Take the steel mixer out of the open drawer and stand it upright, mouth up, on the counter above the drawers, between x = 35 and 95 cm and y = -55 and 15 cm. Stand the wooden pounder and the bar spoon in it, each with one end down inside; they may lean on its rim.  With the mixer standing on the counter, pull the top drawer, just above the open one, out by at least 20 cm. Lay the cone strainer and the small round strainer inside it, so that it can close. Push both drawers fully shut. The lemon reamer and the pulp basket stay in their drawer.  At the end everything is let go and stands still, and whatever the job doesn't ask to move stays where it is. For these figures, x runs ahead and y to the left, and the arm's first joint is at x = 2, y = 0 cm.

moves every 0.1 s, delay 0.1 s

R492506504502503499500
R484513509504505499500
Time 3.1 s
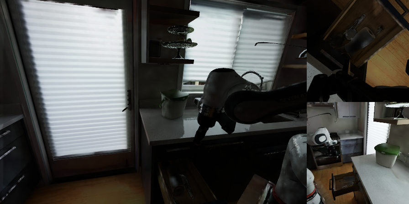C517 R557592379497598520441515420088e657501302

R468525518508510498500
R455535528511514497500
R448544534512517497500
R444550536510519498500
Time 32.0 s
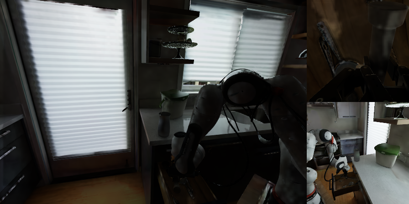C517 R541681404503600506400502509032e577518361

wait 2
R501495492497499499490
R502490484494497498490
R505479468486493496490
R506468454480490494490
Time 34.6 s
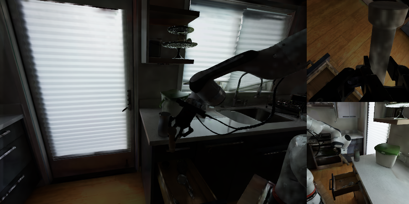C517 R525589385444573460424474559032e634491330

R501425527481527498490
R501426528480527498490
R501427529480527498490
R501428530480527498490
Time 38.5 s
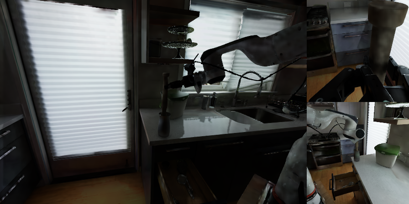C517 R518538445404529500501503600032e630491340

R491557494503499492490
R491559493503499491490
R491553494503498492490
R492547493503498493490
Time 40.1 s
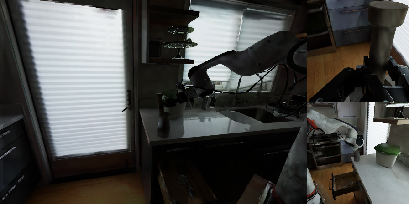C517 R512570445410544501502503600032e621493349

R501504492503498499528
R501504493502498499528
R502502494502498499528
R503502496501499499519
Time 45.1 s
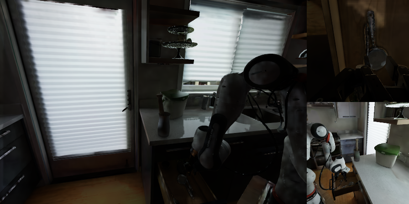C517 R565668404496599512401498484032e595505361

R502509507
R502506506
R503505504
R503505503
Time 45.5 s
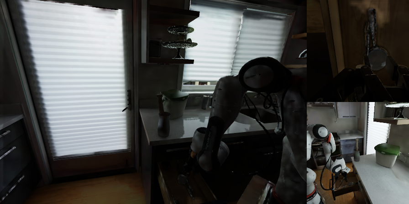C517 R565670405497599513402499483032e592507361

R503505502
R502504501
R501503500
hold
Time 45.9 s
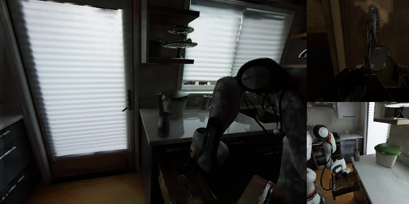C517 R565671406498599513401500483032e591508362

hold
hold
hold
hold
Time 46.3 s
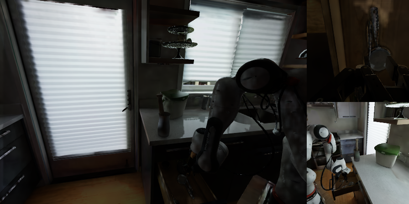C517 R565671406498599513401500484032e591508362

hold
hold
hold
hold
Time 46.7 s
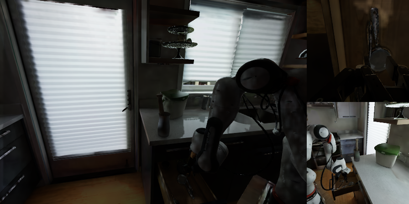C517 R565671406498599513401501484032e591508362

hold
hold
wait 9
R500506499500500500486
R500511500500500500486
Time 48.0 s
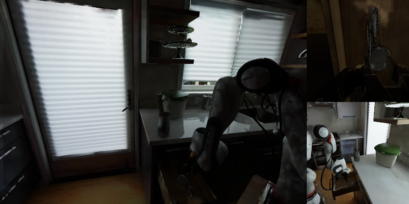C517 R565671406498599513401500484030e591508362

R500522502500500500490
R500533505
R499542508
R497547511
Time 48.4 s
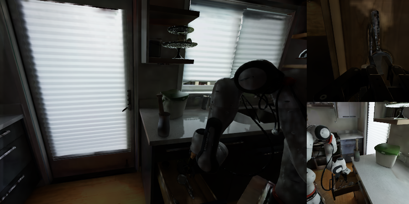C517 R566674405499599511401501484018e590510365

R496548511503500501500
R495546510503500502500
R495542509503500502500
R495538508
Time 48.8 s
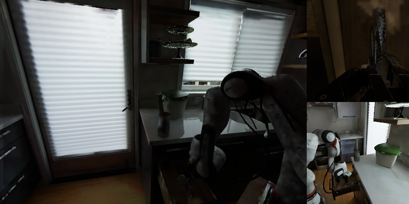C517 R566684407499599511401501484018e585519372

R495531508
R495526507
R495522506
R495518505
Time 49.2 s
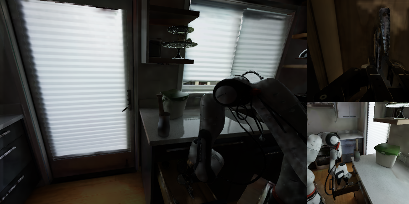C517 R566691408499599511401501484018e581525376

R496516505
R497514504
R497512504
R497510504
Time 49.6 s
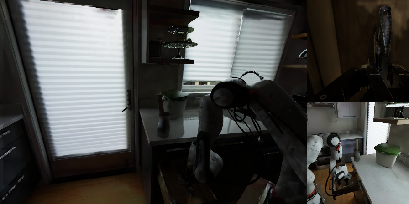C517 R566693409499599511401501484018e580528377

R497509503
R497508503
R498508503502500502482
R499508502502500501482
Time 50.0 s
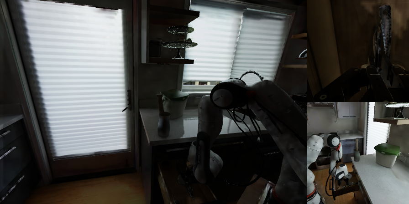C517 R565694409499599512401501484016e580528378

R500507502501500501486
R500506500500500500491
R501506499500500499491
R501506499500500499491
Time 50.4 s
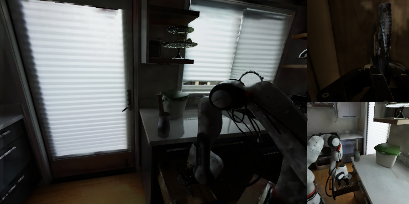C517 R565694410497599514401499484010e579529378

R501506499
R501506499
R501506499
R501506499
R501506499
R501506499
R501503497
R500500496
R499495492
R498489488501500499491
R498485481
R500481475502500499491
R504478469
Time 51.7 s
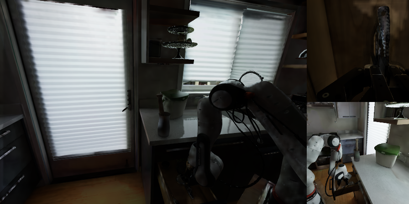C517 R563694407497599514401499483010e578529377

R508475467
R511470466499501499491
R512466466496501498491
R513460466492501497491
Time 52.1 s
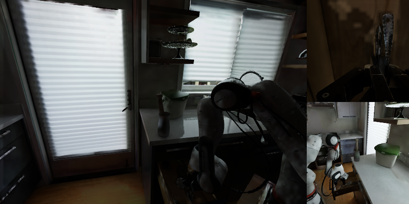C517 R564692398497599513402499482010e577526372

R514457465488501496491
R513459468487502496491
R512462474488501497491
R512470483492500497491
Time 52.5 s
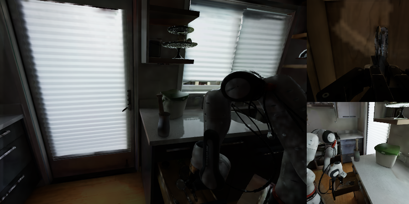C517 R565685389499600504401500484010e583518369

R511478489495499498491
R510484491497499498491
R508488491498499498491
R508490492498499498491
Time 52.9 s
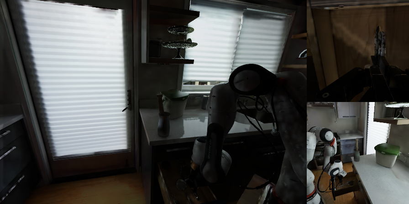C517 R566681388499600500401499485010e589513368

R507490493498499498491
R505490495
R503491497
R502494499
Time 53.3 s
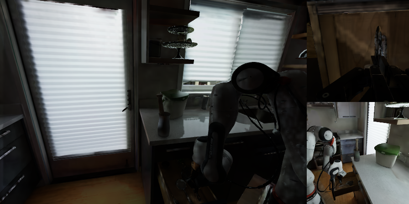C517 R567679386501600498401500485010e590511367

R501498500
hold
R500503501
R500503501
